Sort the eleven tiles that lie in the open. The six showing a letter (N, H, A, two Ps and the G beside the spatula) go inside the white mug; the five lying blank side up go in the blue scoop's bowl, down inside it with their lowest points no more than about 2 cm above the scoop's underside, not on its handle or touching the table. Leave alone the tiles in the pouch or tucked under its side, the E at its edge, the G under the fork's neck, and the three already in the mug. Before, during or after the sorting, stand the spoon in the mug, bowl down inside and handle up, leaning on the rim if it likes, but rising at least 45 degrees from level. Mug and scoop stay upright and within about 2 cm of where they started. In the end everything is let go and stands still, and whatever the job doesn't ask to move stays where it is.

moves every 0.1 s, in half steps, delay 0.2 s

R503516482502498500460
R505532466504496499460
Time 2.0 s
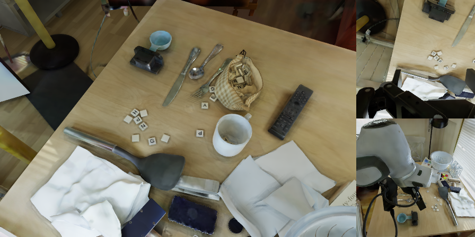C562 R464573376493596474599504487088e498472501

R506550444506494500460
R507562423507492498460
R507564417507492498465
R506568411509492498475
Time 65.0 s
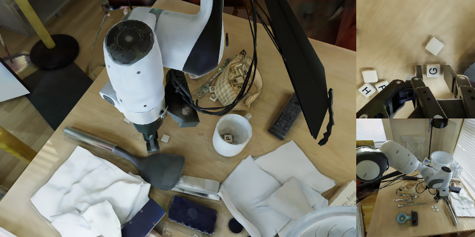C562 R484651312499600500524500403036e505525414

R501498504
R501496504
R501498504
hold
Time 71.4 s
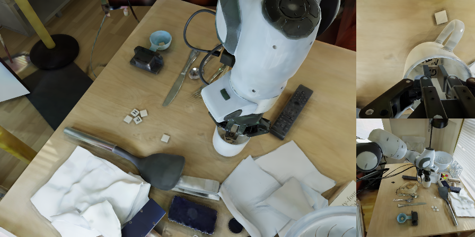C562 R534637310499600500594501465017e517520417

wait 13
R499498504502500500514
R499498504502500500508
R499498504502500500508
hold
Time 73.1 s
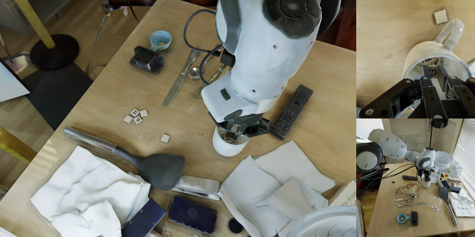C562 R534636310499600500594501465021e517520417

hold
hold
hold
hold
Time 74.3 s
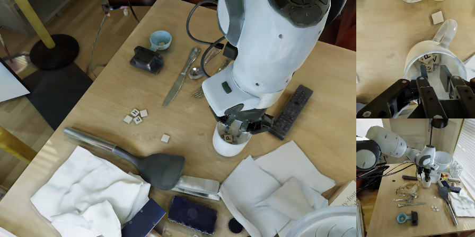C562 R534630310499600501592501460024e516516419

R438448534500538500500
R429484542500536498507
R426510545501536496507
R425526545499538496500
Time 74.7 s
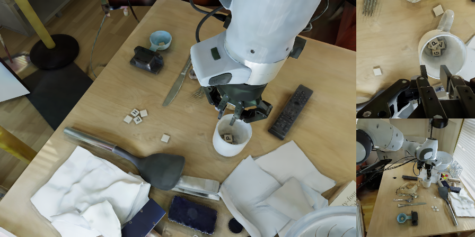C562 R526617312498600500584502446026e515508423

R447524530497530495500
R446524525495530495500
R444522525493532496500
R433524528493534496500
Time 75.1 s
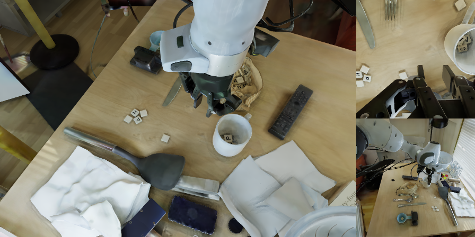C562 R515619319497600503576504435032e512504426

R449518520493528496500
R445518521493528496500
R441518522493532496500
R430520525493534496500
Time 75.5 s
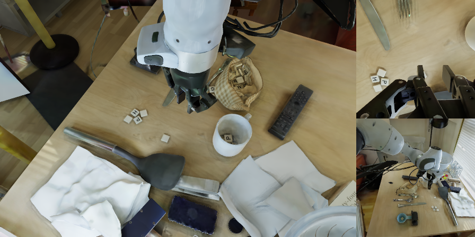C562 R505623323497600503568504426032e509502427

R446516517493528496500
R444518519493530496500
R440520518493532496500
R431524521492536498500
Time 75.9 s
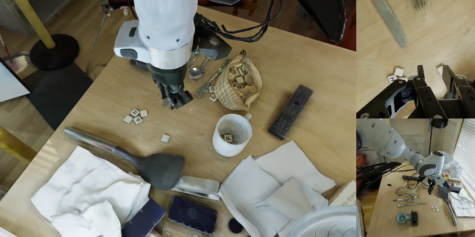C562 R495626328498600504558504419032e507500428

R447518513492528498500
R449532512492528498500
R454544509492530498500
R462546505492530498500
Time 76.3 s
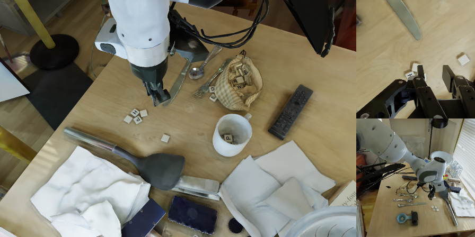C562 R485630332498600504548504412032e504500428

R468556498492530498500
R478562490492528500500
R484558483492524500500
R491554479494518500500
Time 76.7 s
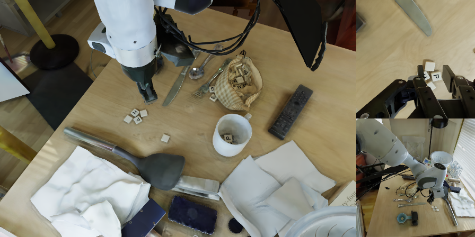C562 R480636336500600504538504408032e503501428

R493548478494514500500
R494542474492512500500
R495530472492510500500
R495526470492510500500
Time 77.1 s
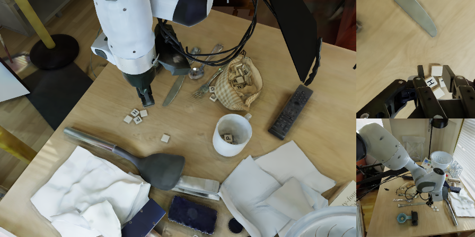C562 R479642338499600504533504406032e503503425

R497526470492510500500
R498528468492508500500
R500526469492508498500
R500526469492508498500
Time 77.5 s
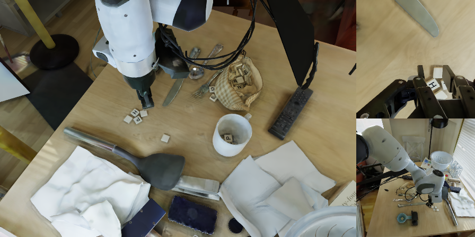C562 R479645338499600504532504405032e503505424

R500528469492508498500
R498524467492508498500
R498520467492508498500
R496516466492506498500
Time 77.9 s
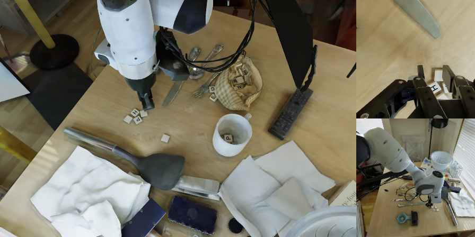C562 R479647338499600504532504405032e503506423

R498512467492506498500
R498512468492506498500
R497512472494506499500
R498510483
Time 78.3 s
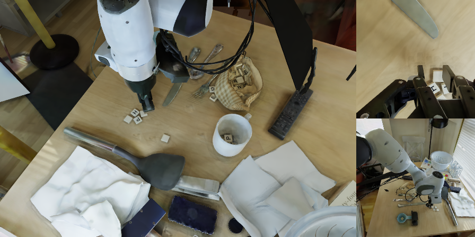C562 R479648337499600503531503405032e503507423

R499506489
R501502496
hold
R501496502
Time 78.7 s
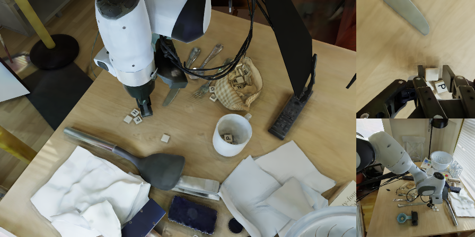C562 R479650334500600501529501404032e502509421

R501496504
R501496504
R501496504
R501496504
R501496504
R501496504
R501496504
R501496504
R501496504
R501496504
R501498504
R501498504
R500498506
R501500504
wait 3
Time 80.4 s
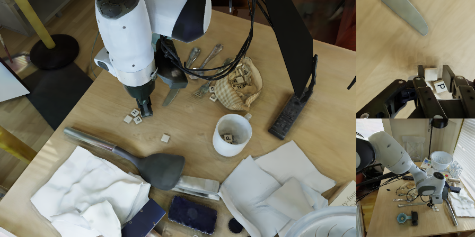C562 R479649334500600500528500404032e502509421

hold
R500502500
R498506500
R498508500
R498510500
R499510498
R499510498
R497508495
R497508495
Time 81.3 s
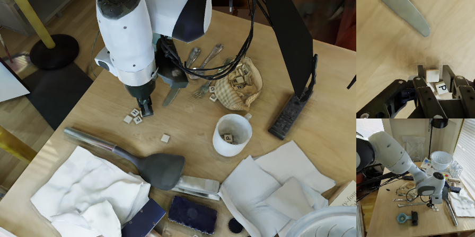C562 R479650334500600501529501404032e502509421

R497508495
R497508495
R497508495
R497508495
R497508495
R498506493
R498504493
R498502491
R500500494
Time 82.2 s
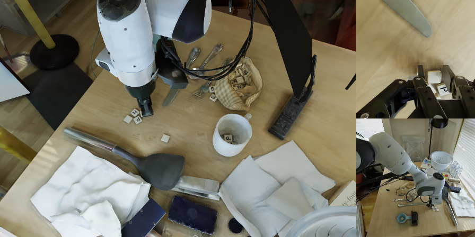C562 R479651335500600501529501404032e502509421

R500500494
hold
hold
hold
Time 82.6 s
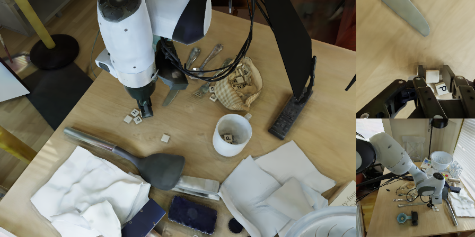C562 R479651334500600501529501404032e502510421

hold
hold
R501498502500500500469
R501498502500500500469
R502498500500500500472
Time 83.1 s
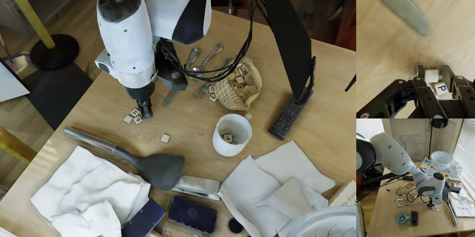C562 R479651334500600501529501404030e502510421

R501498502500500500482
R500498502500500500484
R500498502500500500484
R500498502500500500484
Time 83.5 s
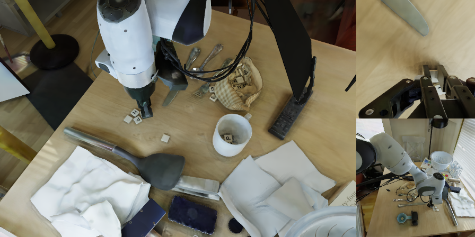C562 R479651334500600500529501404017e502510421

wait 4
R500474502
R500450502
R501414511500486500490
R501384527502472500490
R504392563504462501490
R505410594506458501490
R505438611506458501490
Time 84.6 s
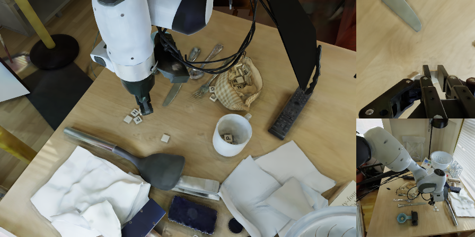C562 R479641332500600498534498406017e502505424

R508462624506458501490
R509476626504458501490
R510484620501458502490
R513486619501456502490
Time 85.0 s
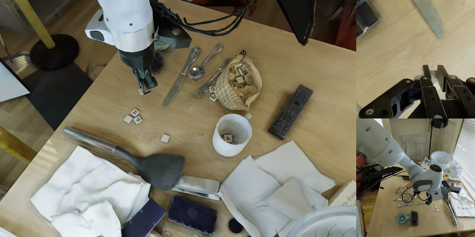C562 R480633343500600500551500414017e501494433

R513484617500456502490
R512482613500458500490
R510480612498458500490
R508480614498456500490
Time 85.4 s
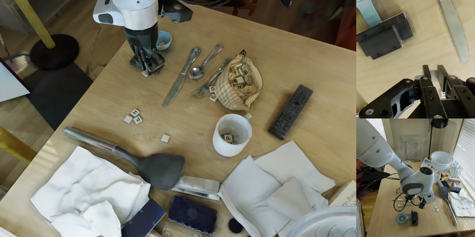C562 R481633358500600501566501425017e500488441

R507480609498458501490
R507480611498458501490
R509480610498458500490
R508480607498458500490
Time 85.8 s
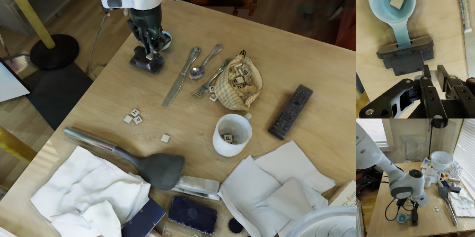C562 R483632373500600502579501439017e499482450

R508484607496458499490
R508488607496456499490
R508490599496460499490
R505504584496466501490
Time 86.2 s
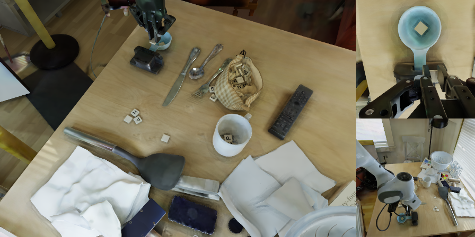C562 R484631387500600502590501456017e498478459

R503514567496474501490
R501520552498480501490
R499516535498486500490
R497516520498490500490
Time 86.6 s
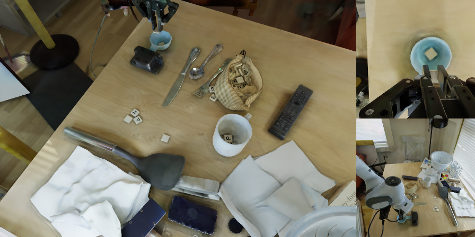C562 R485633399500600501595501469017e497476464

R495520511498494500490
R496522507
R497526505
R495520503
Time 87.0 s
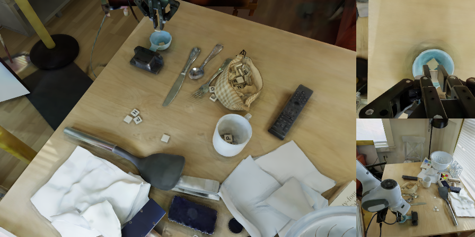C562 R486636403500600501596500473017e497476464

R495520503
R494520500
R494522500
R494520500
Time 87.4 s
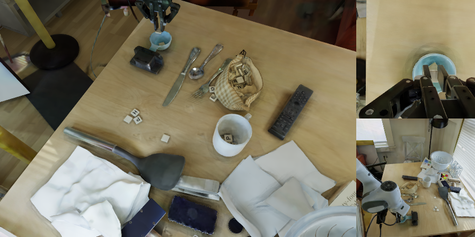C562 R486638404500600501596500473017e497477461

R494514499
R492510498
R493504496
R493502494
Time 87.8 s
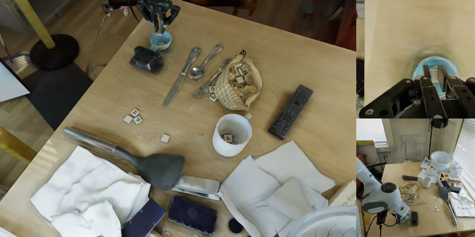C562 R486641405500600501596500473017e497478458

R493502494
R495502495
R497502495
R499502496
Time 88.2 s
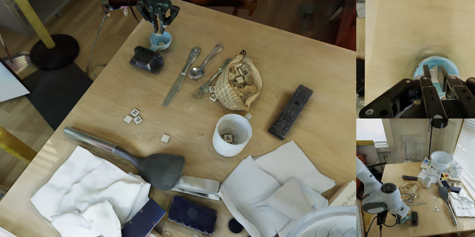C562 R486641405500600501596500473017e497478458

hold
hold
hold
hold
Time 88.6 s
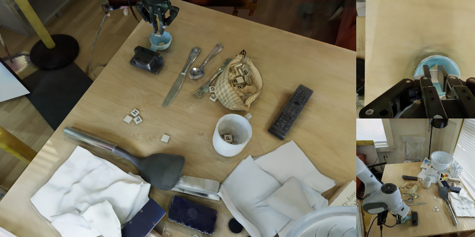C562 R485641404500600500596500474017e497478457

hold
hold
R500500502500500500514
R500500502500500500508
R500500502500500500508
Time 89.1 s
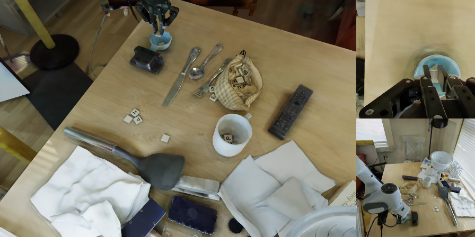C562 R485641404500600500597500474017e497478457

hold
hold
hold
hold
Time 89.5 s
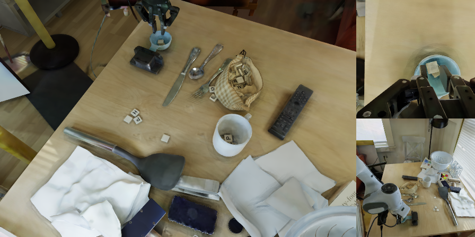C562 R485641404500600500597500474024e497478457

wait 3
R500476500500492500500
R500454498500486500500
R497428472500474500507
R494406451500464500507
R490420427500462500500
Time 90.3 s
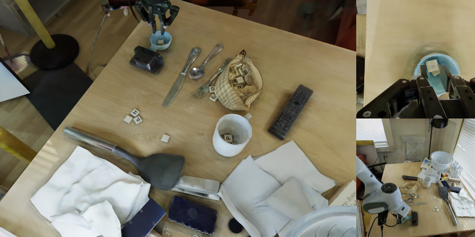C562 R485640403500600500597500477026e497478459

R487446414502462500500
R484474409504464501500
R488494435506474501500
R487508431506474501500
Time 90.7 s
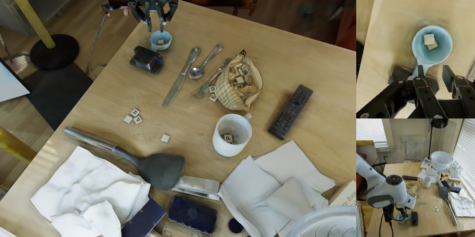C562 R484630393500600498600499495032e497476464

R489516423506472501500
R490518411506470501500
R494516426506476500500
R491516423508476500500
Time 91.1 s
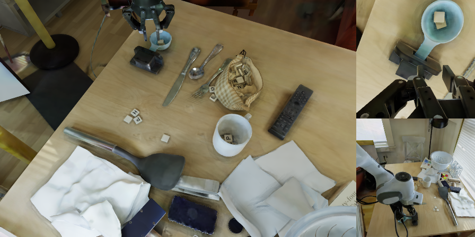C562 R482629382500600497600501509032e497478459

R488516418506474500500
R485514405506470500500
R490512425506478500500
R489514423506478500500
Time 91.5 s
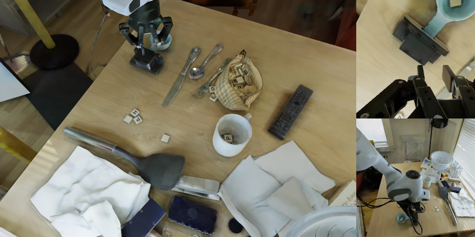C562 R480631371499600498598501522032e497482451

R490516419506474500500
R489516406506470500500
R490514425506478500500
R489516421506476500500
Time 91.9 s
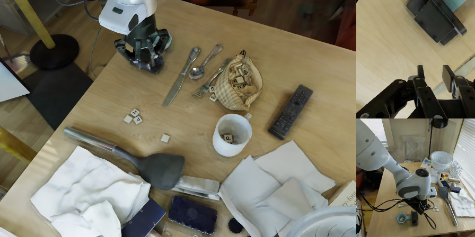C562 R479632360499600498594501534032e496486443

R488516416506474500500
R487516406504470501500
R488514425504476501500
R487520422506476501500
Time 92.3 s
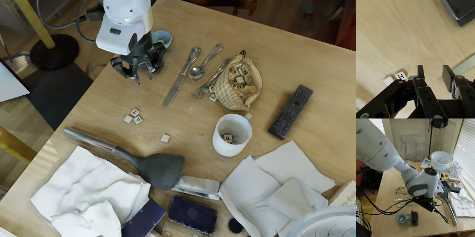C562 R478633348500600498589501546032e494492437

R485524420506472501500
R485524422505472503500
R483536428505474503500
R484546442507476504500
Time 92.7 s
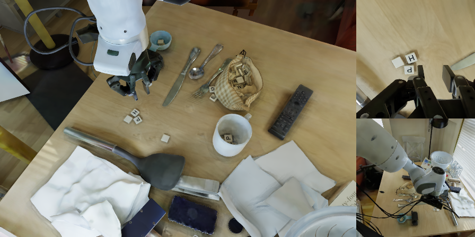C562 R476635337501600498583500556032e492498430

R487546455507478504500
R490546468507484506500
R491540479505488505500
R493534486505492505500
